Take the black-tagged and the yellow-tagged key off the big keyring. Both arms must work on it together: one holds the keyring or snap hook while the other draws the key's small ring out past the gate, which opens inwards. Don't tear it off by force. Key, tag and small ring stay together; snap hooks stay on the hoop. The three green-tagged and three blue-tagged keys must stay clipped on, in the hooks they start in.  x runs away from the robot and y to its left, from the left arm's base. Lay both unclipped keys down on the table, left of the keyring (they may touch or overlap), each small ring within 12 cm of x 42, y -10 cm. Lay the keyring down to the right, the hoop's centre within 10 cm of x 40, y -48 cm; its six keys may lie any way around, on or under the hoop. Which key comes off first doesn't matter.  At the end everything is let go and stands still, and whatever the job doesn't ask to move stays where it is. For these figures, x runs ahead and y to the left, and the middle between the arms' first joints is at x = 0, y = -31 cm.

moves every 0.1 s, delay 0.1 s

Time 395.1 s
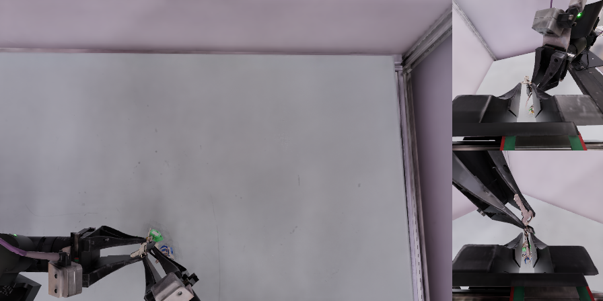C578 R468704247443502582582500557017 L467692244600500499499522402023

hold
hold
hold
hold
hold
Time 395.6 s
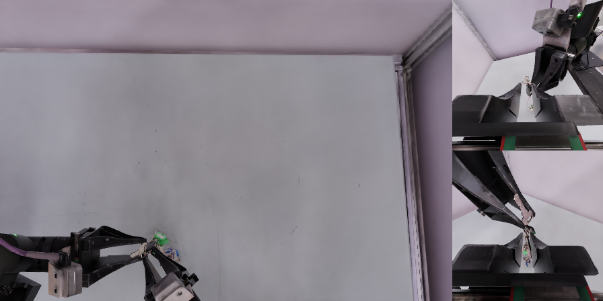C578 R468704247443502582582500557017 L467692244600500499499522402023

hold
hold
hold
hold
hold
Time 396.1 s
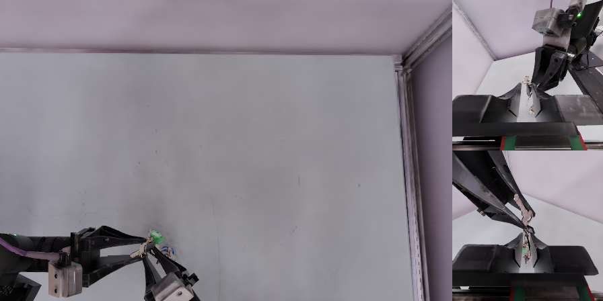C578 R468704247443502582582500557017 L467692244600500499499522402023

hold
hold
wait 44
R500500500500500500495
R500501500500500500495
R500501500500500500492
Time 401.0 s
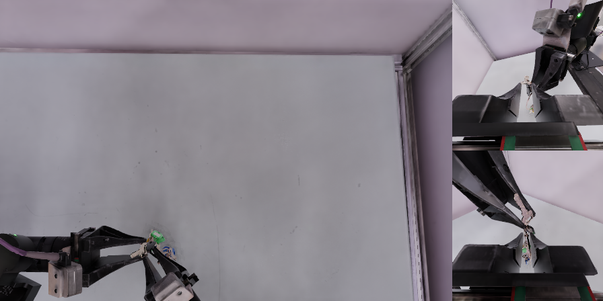C578 R468704247443502582582499557014 L467692244600500499499522402023

R500501500500500500494
R500501500500500500495
R500501500500500500495
R500501500500500500495
R500501500500500500495
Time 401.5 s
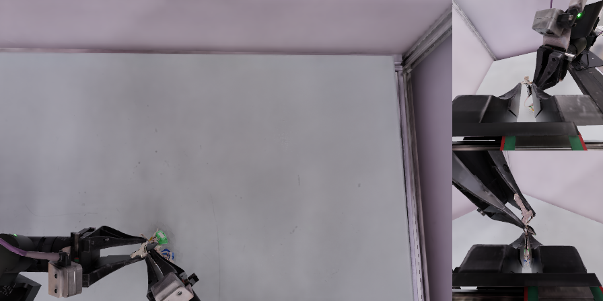C578 R468704247443502582582499557007 L467692244600500499499522402023

R500501500500500500505
hold
hold
hold
hold
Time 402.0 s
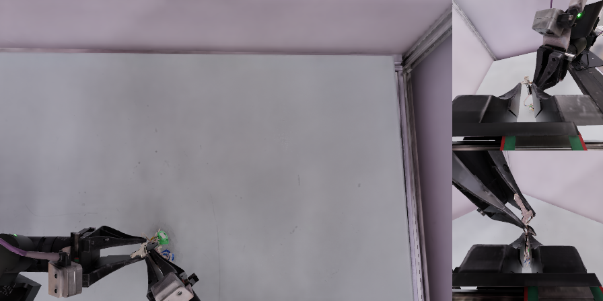C578 R468704247443502582582499557007 L467692244600500499499522402023

hold
hold
hold
hold
hold
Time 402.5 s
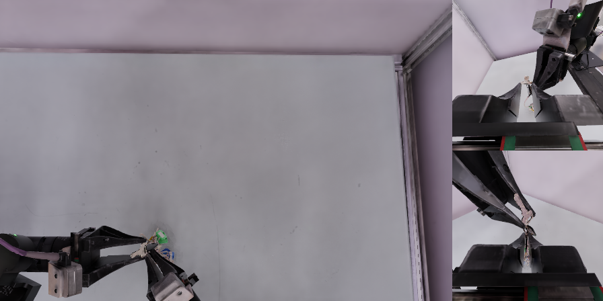C578 R468704247443502582582499557007 L467692244600500499499522402023

hold
hold
hold
hold
hold
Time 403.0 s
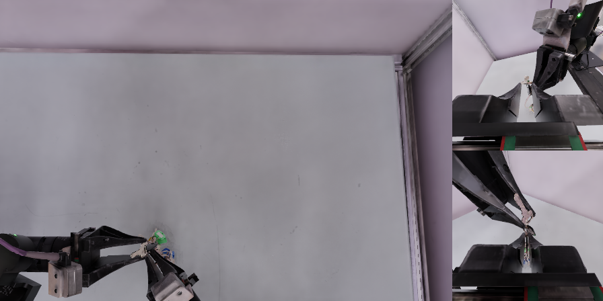C578 R468704247443502582582499557007 L467692245600500499499522402023

hold
hold
hold
hold
hold
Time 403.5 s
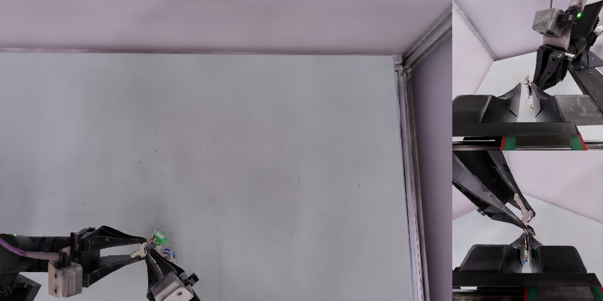C578 R468704247443502582582500557007 L467692245600500499499522402023

hold
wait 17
R500500500500499500500 L499500498509500500490
R500500500500497500500 L497500497517500500490
R499500500500492500500 L496500496524500500490
R498500499500487500500 L495501493529500500490
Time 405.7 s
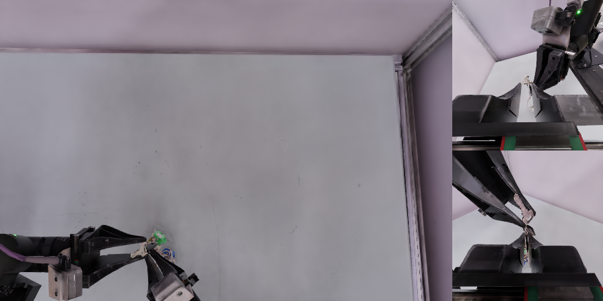C578 R468705247442502582582500558007 L467693245600500499499528404023

R499499499500481500500 L496500492531500499490
R497498497500477500500 L496500492533500499490
R495498495500473500500 L498500492533500499490
R493498493500470500500 L498499492534500499490
R492497493500469500500 L499498491535500499490
